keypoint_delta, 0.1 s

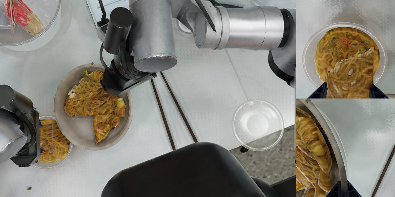R -49 911 188, -24 97 -9, 82 25 52, 7. L -241 947 84, 0 100 0, -9 0 100, 49. Camera 1063, 0 98 18, 100 0 0

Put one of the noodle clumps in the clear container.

R508512508500499495488497487 L500500500500500496499500505
